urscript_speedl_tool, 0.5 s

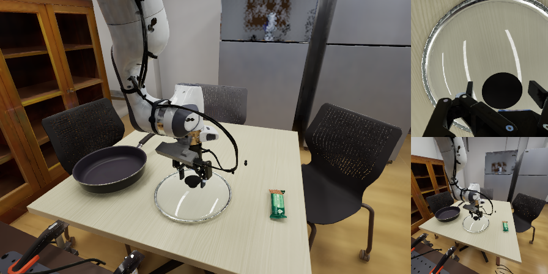R -50 495 615, 0 100 -2, -85 1 52, 84. Camera 552, 0 46 89, 100 1 0

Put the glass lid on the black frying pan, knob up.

speedl(in_tool([0.000, -0.001, 0.000, 0.00, 0.00, -0.02]), a=5)
rq_move(199)
